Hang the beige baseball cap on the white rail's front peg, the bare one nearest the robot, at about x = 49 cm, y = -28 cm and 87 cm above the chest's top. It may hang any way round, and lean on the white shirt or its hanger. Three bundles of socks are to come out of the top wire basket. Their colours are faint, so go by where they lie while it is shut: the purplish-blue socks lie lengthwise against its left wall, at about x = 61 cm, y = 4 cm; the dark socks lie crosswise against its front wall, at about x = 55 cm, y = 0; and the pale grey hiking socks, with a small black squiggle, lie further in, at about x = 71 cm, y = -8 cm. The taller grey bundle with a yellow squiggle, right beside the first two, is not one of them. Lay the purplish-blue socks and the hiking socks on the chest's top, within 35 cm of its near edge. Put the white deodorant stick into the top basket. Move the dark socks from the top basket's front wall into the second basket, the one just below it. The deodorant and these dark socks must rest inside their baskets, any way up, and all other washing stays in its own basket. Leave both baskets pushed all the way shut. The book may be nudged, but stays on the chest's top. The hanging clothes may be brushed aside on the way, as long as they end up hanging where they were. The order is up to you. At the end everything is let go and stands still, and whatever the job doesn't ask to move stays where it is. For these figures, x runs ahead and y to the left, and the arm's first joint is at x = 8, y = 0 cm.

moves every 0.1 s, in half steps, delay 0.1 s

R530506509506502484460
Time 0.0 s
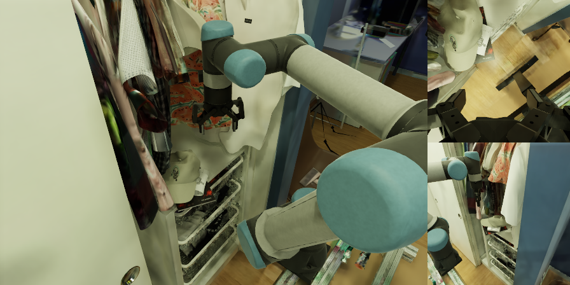C539 R506632422502600500599498513085

R559514520513504468460
R597514533522506447460
R613512541526504437469
R615496549532498429484
R607484553532494427494
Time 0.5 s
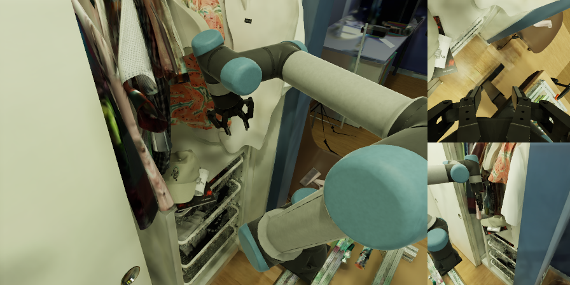C539 R524633429535592514593464507041

R585466554532486427500
R571458554532480427500
R541448551528472429500
R525446551524468429500
R495446546518464428500
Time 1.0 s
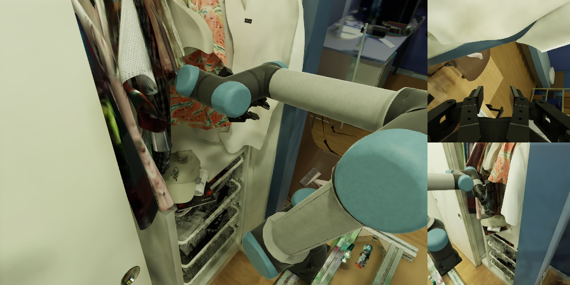C539 R540624442574552542557418502038

R479448539516462428500
R451456531510462428500
R439462526506462428500
R420474516502462426500
R414482510500462426500
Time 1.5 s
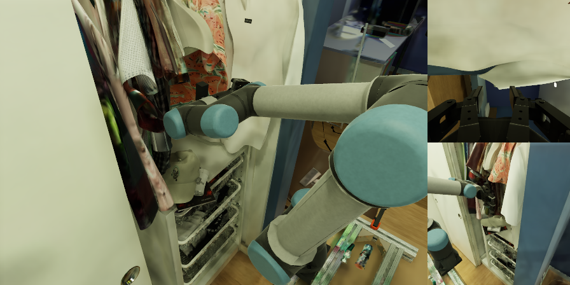C539 R532612450573503569502400502038

R404496495496466424500
R398504491494468424500
R395520477492472422500
R393528473494474422500
R397542463494478422500
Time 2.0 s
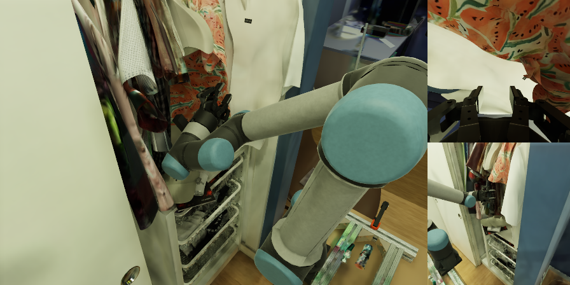C539 R509612449542469585444417497038

R399550457494480420500
R405562449496484418500
R409568445496486418500
R420576442500490418500
R426578438502492418500
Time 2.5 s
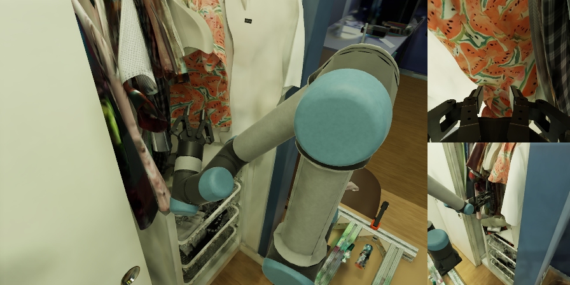C539 R485626437502456590405473488038

R438586436504494416500
R444588434506496416500
R456594435510498416500
R462596435512500418500
R474598437516502418500
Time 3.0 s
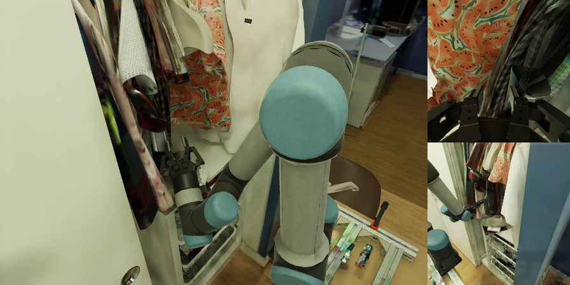C539 R473643424473459587406532486038

R480598437518502420500
R492600442520504421500
R496600444520504421500
R505602450524506421500
R511602452526504421500
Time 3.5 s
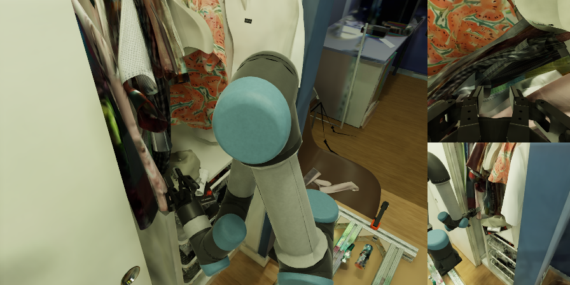C539 R469668409451471583449586500038

R519608459528506421500
R523610463528506423500
R527610475526506435500
R528604485522506445500
R520582495513504466500
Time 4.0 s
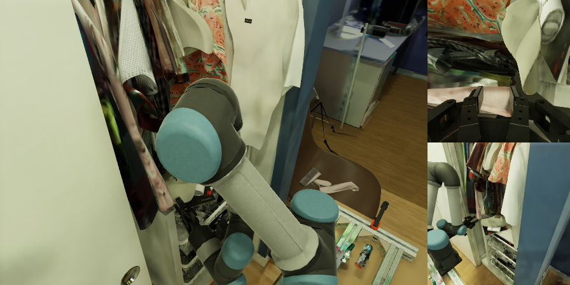C539 R474690403443483580498598520038

R514562500507502480500
R506532502502500494500
R504514500
hold
hold
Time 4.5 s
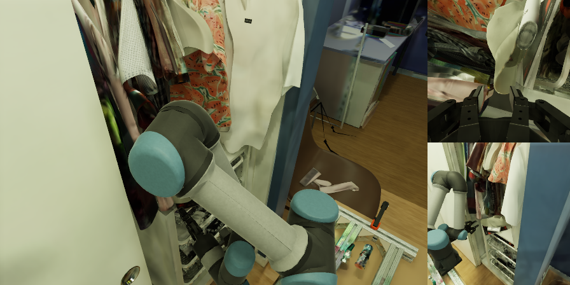C539 R476700403442486580510596524038

hold
R496500510
R487496520
R479492531
R473490535
R473490539
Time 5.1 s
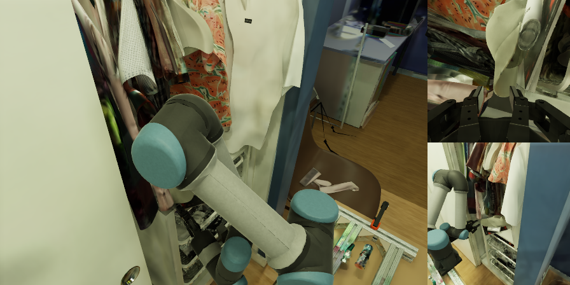C539 R472699407442486580511596524038

R473490537
R479492529
R483494522
R492496512500500500492
R496498506500500500492
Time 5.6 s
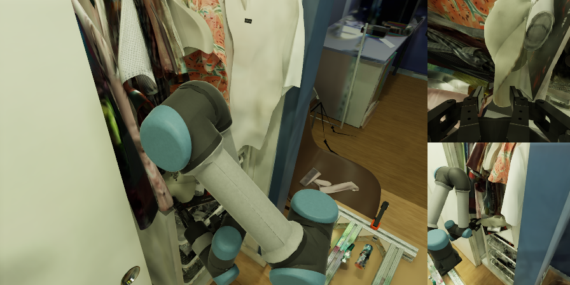C539 R468698413442486580511596524038

R500498502500500500492
hold
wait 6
R500500500500500500490
R500498500500500500490
R500498500498500500480
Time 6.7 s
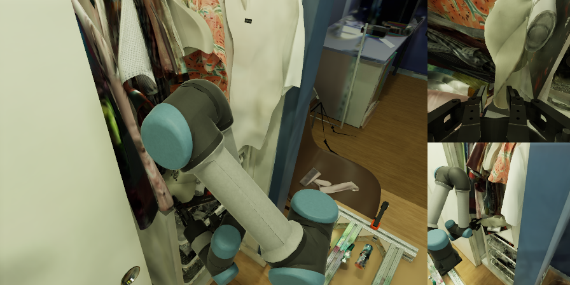C539 R468697414442486580511596524025

R500498500498500500489
R500498500500500500480
R500498500500500500489
R500500500500500500490
R500500500498500500490
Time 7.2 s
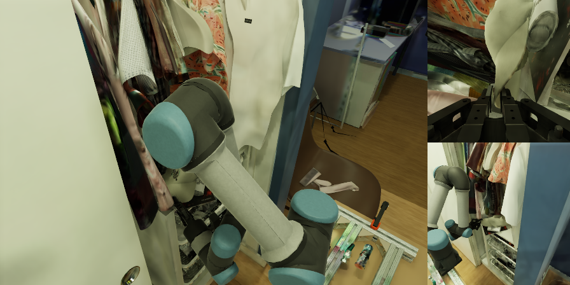C539 R468697414442486581511596524010

hold
hold
hold
hold
R502490498
R504480496502500500490
